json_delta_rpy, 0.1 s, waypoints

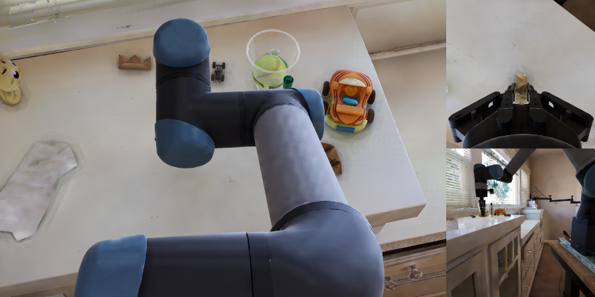R 623 -189 44, -1 0 -100, -19 98 0, 20. Camera 162 25 1004, 39 -24 -89, -52 -86 0

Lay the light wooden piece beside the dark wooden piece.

{"arm": {"position": {"x": 0.4, "y": -0.6, "z": 3.8}, "rotation": {"roll": -0.3, "pitch": 0.0, "yaw": 0.7}, "grip": 0.00}}
